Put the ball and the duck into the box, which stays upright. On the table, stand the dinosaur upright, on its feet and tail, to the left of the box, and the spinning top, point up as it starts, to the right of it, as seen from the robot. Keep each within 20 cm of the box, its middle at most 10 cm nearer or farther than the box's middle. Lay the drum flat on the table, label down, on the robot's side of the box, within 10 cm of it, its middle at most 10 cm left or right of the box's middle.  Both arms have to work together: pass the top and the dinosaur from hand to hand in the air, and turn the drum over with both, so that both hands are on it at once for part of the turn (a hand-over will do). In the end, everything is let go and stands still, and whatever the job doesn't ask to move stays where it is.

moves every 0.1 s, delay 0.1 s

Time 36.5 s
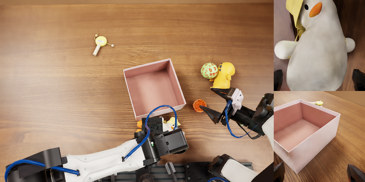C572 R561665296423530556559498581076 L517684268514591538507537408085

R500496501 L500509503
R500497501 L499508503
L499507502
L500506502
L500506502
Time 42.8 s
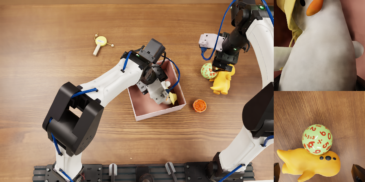C572 R575665331497600503532498595087 L521685314538592506420536451064

R502507498497499497500 L503507498
R502505499498499497500 L503507498
R501502500 L503508498
L503506498
L503504498
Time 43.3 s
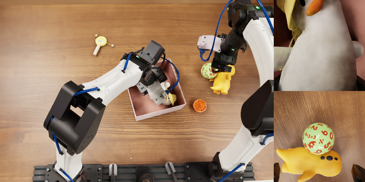C572 R576666331500600500531500595087 L521687314538592506420536451064

L503503498
L503502498
L503502498
L504502498
L503502498
L502501499
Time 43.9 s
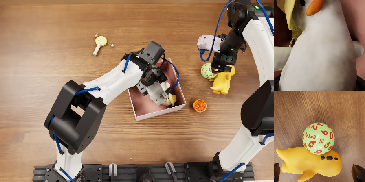C572 R576667330500600500530500595087 L521687314538592505421536451064

hold
hold
hold
hold
L500500500500499500524
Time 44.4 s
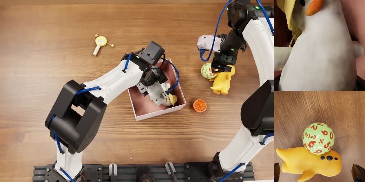C572 R576667330500600500530500595087 L522688314539592504421536451064

L500500500500499500524
L500500500500500500520
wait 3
R501506500 L499485503502499499500
R501512500 L499470506503499498500
R501513499 L499468506504500498500
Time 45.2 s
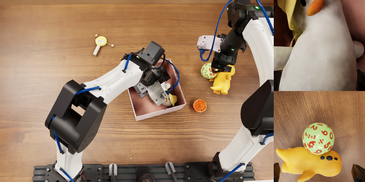C572 R576667331500600501530499595087 L521688313539592503421535451087

R502518497 L502452510506500496500
R502521498 L503438510507500496500
R503524497 L504429510508500495500
R503526496 L504427509508500495500
R504526496 L502433507506500496500
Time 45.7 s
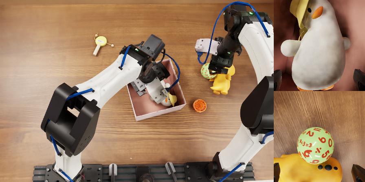C572 R576673332500600501530499595087 L519680312536593500420531449087

R504520495 L502446506506500497500
R504520495 L503460507506500496500
R504520496 L502469506506500496500
R503517496 L502473505506500496500
R503517495 L502474505506500496500
